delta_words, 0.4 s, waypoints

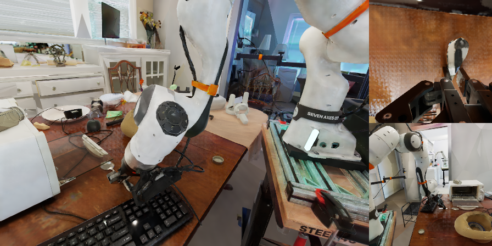R -161 405 445, -44 81 39, -69 -2 -73, 17. Camera 421, 3 41 91, 100 -8 0

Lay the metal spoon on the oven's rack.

R right 6 away 1 tipaway 0 close 17
